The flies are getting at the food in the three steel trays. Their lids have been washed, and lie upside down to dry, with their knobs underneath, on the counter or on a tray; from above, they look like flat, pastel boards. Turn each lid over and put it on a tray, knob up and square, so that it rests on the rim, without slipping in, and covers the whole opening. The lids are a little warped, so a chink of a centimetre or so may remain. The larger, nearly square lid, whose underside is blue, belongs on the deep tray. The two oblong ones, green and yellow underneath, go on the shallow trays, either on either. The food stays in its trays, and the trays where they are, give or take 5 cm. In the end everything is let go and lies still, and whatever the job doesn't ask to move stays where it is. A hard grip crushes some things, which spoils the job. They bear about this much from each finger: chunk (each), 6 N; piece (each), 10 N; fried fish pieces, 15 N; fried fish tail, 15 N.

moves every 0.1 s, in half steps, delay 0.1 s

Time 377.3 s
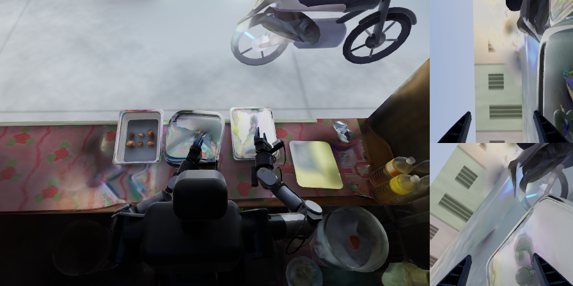C561 R575781423514506599559580487060e598752301 L493769408535499594500600501060e414777307

R565500433509552530500
R565502428505554532500
R566502424502554533500
R564500420501552534500
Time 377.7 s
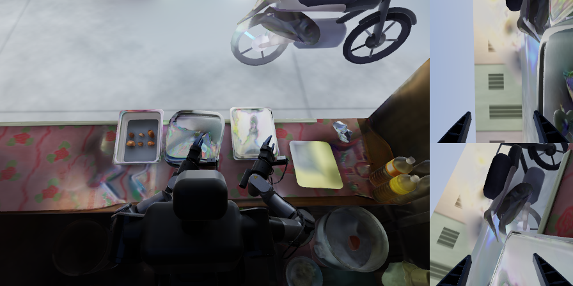C561 R589782407550509586531591472060e593761295 L493769408535499594500600501060e414777307

R565500418498550535500
R567502415497548537500
R568502413497548537500
R561502416495544535500
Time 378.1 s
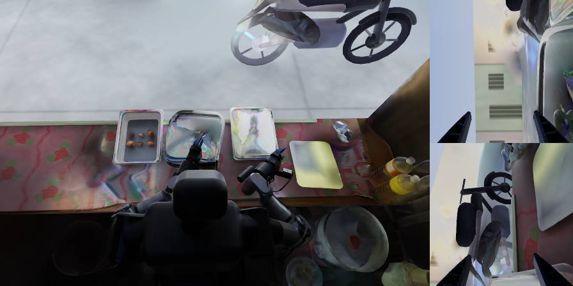C561 R602783391571525565499594465060e590765292 L493769408535499594500600501060e414777307

R555502422495538533500
R540500440498526525500e477522477
R526500455499518516500e468528479
R512502475501512510500
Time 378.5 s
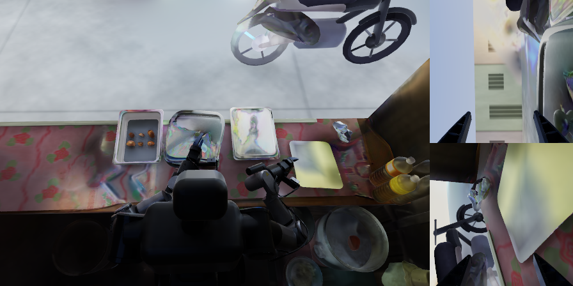C561 R612784377578543546472589465060e587767289 L493769408535499594500600501060e414777307

R503500492
hold
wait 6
R504530501503502488500
R509562501507504478500
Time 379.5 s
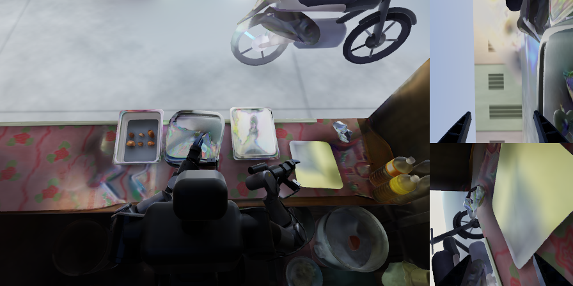C561 R613784375579543544469590468060e584770287 L493769408535499594500600501060e414777307

R514608497507504468500
R522622500510506461500e442536492
R540596508499504473500e463522511
R555554522497502486500
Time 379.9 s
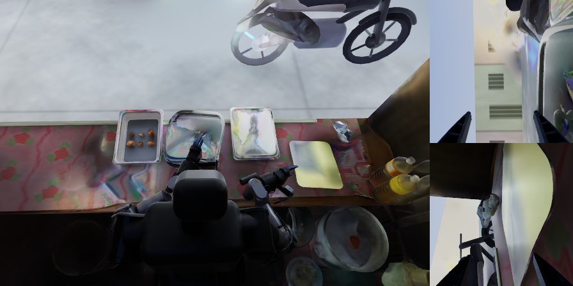C561 R618805376588520543491596476060e578774286 L493769408535499594500600501060e414777307

R562514530503500492500
R555508525
R547504520
R538504516
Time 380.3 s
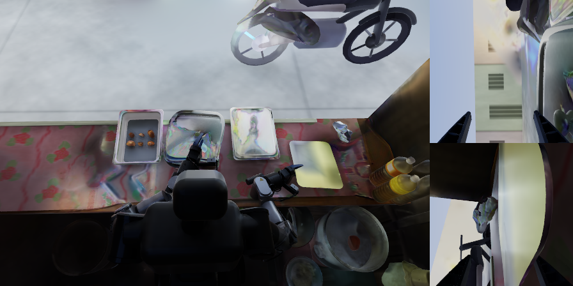C561 R628808381589516543494597477060e578774290 L493769408535499594500600501060e414777307

R522502507500502500460
R509498504500502500460
R503498502500500500460
R503498499500500500473
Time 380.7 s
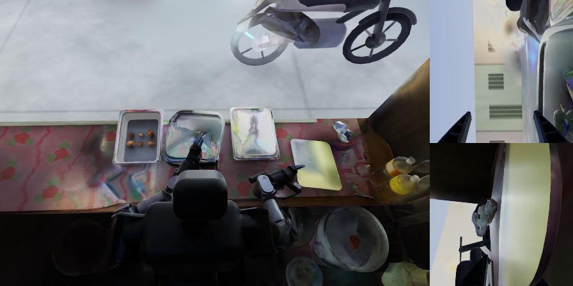C561 R632809383589517543493597477014e579773292 L493769408535499594500600501060e414777307

R503498499500500500487
R503496499499500497487
R503496499499500497488
hold
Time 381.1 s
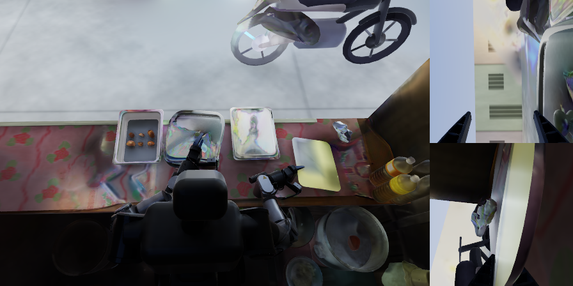C561 R632809383589517543493597477014e579773292 L493769408535499594500600501060e414777307

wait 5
R500486500 L497488501508500510500
R498472499501500503490 L496476499518500520500
R497450498503502502490 L496462495530500530500
R496436499 L498458492538502537500
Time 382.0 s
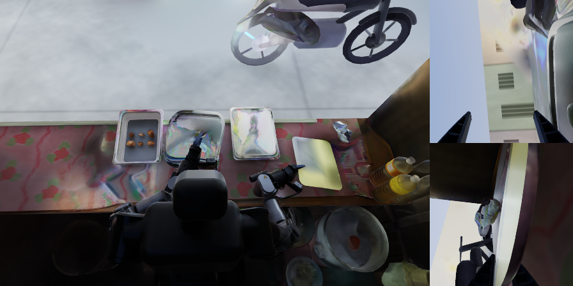C561 R631802382589516542494597476014e581772291 L492764408535491593487598514060e412776308

R488416504505500489490 L497454491541502542500
R481402507508500477490 L495452489545500545500
R472390510510500468490 L496452488546498543500
R464382514511500462490 L495456487543498543500
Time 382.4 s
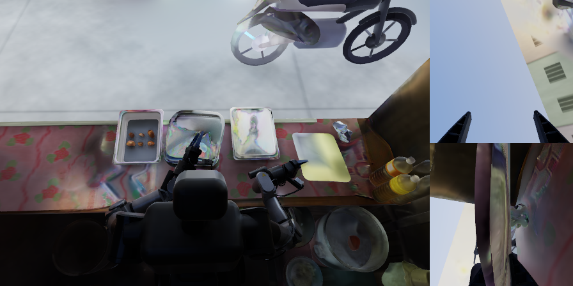C561 R629785383591503542506598480013e582771291 L491754406540475588461583541060e407774310

R458380515514500458490 L496458485541498542500
R455384513515502457490 L496460485542498541500e475484505
R450386510513504456490 L498466484542498541500e477484506
R448388509511506455490 L492470487542496538500
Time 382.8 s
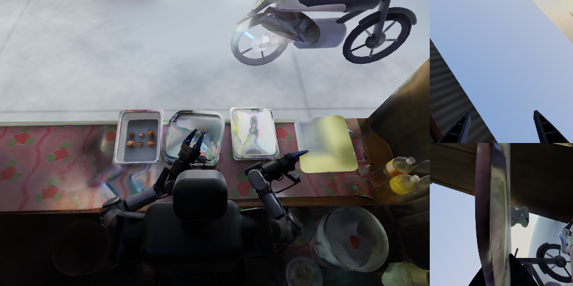C561 R619757384586466538540591489013e582770298 L490744402550461577437545563060e401769312

R444392508512506453490e480506530 L496474485540498537500
R442394507512508453490e477508528 L497478483539498538500
R442406504511512455490 L496480485540496537500
R437404504512512453490 L496480485542496538500
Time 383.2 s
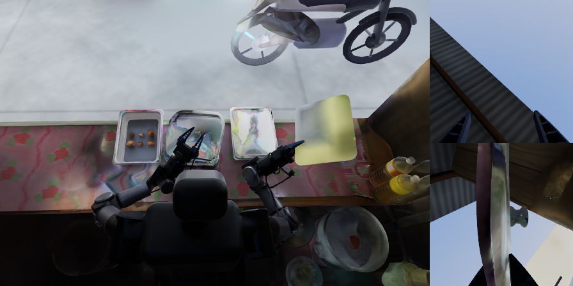C561 R608737385573438530567574492013e580770304 L489739399559454567429511570060e395763315

R432410505509514451490 L497482483542498538500
R429414505509516448490e491490535 L494482484545500537500
R428426510506520448490e489492534 L494486484545500537500e475462512
R433438510502526451490 L494486484543500536500e476462508
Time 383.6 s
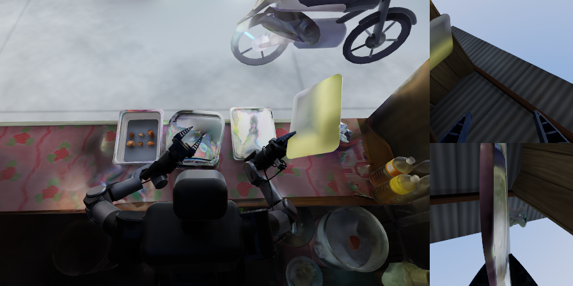C561 R591716385542411516591540485012e580767312 L488735394573453550433463564060e388752320

R431450516500526450490 L492486487543498536500
R429462522497526447490 L490486486545500537500
R431480531493530447490 L493490486545502537500
R434492537489530449490e510484514 L492490487544502535500
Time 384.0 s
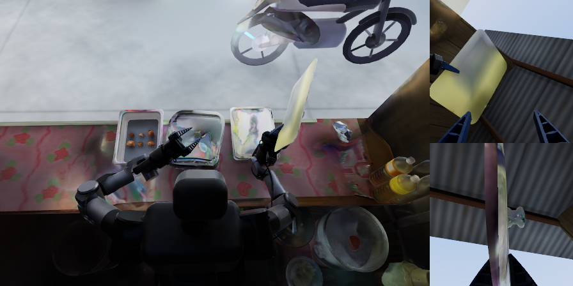C561 R577708388511401513594507467012e581763317 L487733391584460537445432549060e384744322

R438510550485530451490e509486508 L491492489544502535500
R445522557484532453490 L490492491546502536500
R444534566478528454490 L491492492547502534500e489458505
R444544568477526456490 L492492494547502534500e491462503
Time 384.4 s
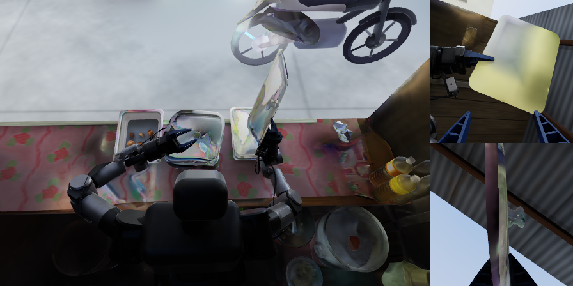C561 R561713401475407528577463447012e584759319 L485732388594475523471406519060e380731324

R447556571476526457490 L488490499544502535500
R449560572475524459490 L488488504544504535500
R447566571475520459490 L488494507546504536500
R445568567476518460490 L489496509547502534500
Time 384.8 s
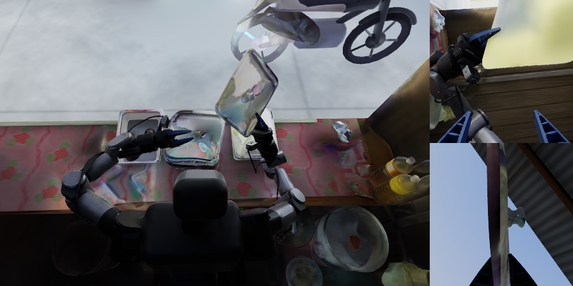C561 R550727416453427551548431446012e587756320 L482731388599494515496401486060e379722325

R446572562476516460490e512478511 L489498517547502534500
R442574557476514460490e510476514 L489500524546502536500
R435576550478510461490 L488500535548500537500
R430576542480506462490 L488502543549498538500e509476511
